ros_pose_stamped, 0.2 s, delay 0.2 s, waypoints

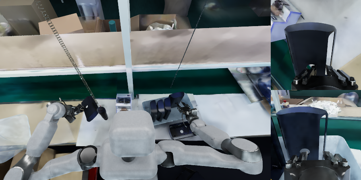R 426 -425 96, 86 15 -49, 18 -98 0, 42. L 367 359 172, 40 -21 -89, -54 73 -42, 24. Camera -91 -48 1183, 52 0 -85, -4 -100 -2
right_pose: {position: {x: 0.4261, y: -0.4248, z: 0.0957}, orientation: {x: -0.861, y: -0.077, z: -0.501, w: 0.043}}
right_gripper: {position: 0.0425}
left_pose: {position: {x: 0.3668, y: 0.3589, z: 0.1723}, orientation: {x: -0.323, y: 0.917, z: -0.173, w: 0.160}}
left_gripper: {position: 0.0240}

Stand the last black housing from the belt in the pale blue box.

right_pose: {position: {x: 0.3915, y: -0.4289, z: 0.1184}, orientation: {x: -0.862, y: -0.077, z: -0.499, w: 0.045}}
right_gripper: {position: 0.0426}
left_pose: {position: {x: 0.4194, y: 0.2829, z: 0.2315}, orientation: {x: -0.357, y: 0.865, z: -0.331, w: 0.121}}
left_gripper: {position: 0.0000}
